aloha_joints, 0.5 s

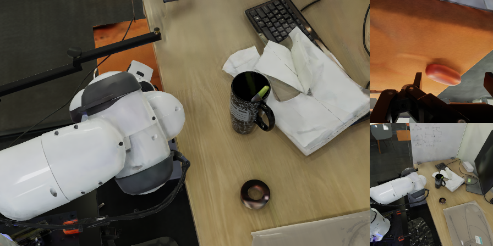R joints 13 84 35 -104 -37 190 -52, 285 571 -186, -16 63 -76, -97 -25 0, 86. Camera 318 -324 1011, 10 53 -84, 98 -19 0
[0.220, 1.465, 0.616, -1.817, -0.649, 3.312, -0.911, 0.98]

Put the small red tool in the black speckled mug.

[0.302, 1.562, 0.636, -1.672, -0.632, 3.319, -0.910, 0.97]
